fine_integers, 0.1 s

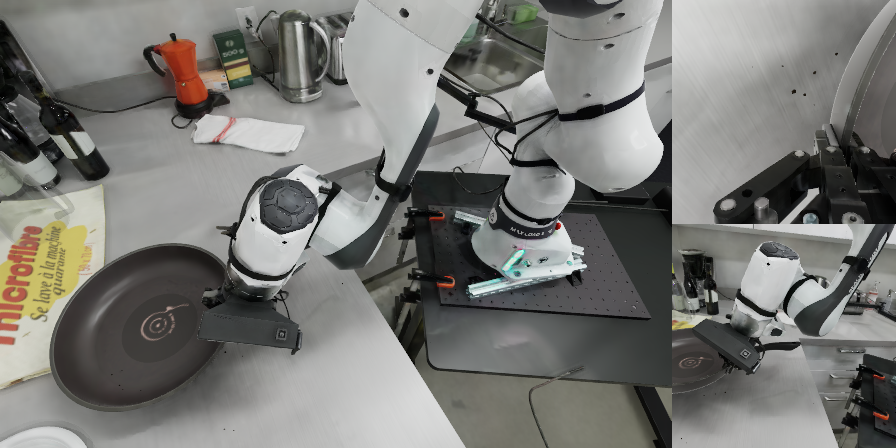R 570 255 503, 41 3 -91, 91 9 41, 6. Camera 360 507 1100, 5 -64 -77, -100 -7 0
57008,25470,50299,18943,20919,4372,589

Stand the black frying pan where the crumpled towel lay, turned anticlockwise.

54714,25508,50576,18014,21886,4717,1
